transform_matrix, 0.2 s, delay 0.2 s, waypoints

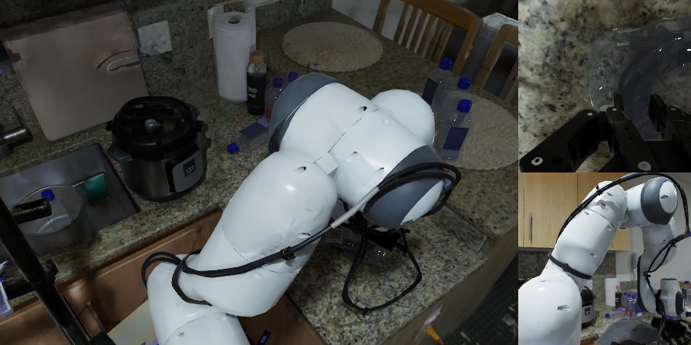R 562 -3 184, 15 1 -99, -9 100 -1, 26. Camera -139 -229 1093, 53 47 -70, 66 -75 0
matrix: -0.985 -0.092 0.146 0.562 -0.092 0.996 0.007 -0.003 -0.146 -0.007 -0.989 0.184; gripper: 0.026

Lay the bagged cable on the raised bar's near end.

matrix: -0.984 -0.101 0.148 0.566 -0.101 0.995 0.009 -0.022 -0.148 -0.006 -0.989 0.259; gripper: 0.000
